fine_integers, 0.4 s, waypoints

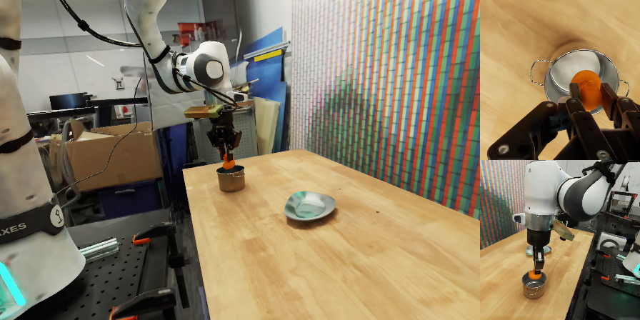R 395 372 115, 1 1 -100, -66 75 0, 23. Camera 308 -441 334, 15 95 -28, 98 -19 -10
39459,37150,11538,-11007,29348,51,2303

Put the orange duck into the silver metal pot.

39936,37353,5457,-10942,29419,40,1
